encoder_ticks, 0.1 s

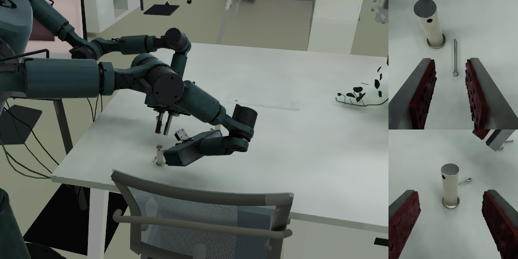R joints 18 94 84 31 -120 -86 44, 426 -103 85, -36 79 -50, 91 41 0, 42. L joints -164 -118 114 -48 -36 101 89, 424 12 82, -40 -45 -80, -74 67 0, 19. Camera 181 -1015 754, 27 80 -54, 95 -32 0
2254,3121,3000,2398,681,1066,2546,42,188,704,3342,1498,1635,3201,3062,19

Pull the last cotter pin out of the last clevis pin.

2254,3121,3000,2398,681,1066,2546,41,177,703,3337,1492,1629,3217,3052,20
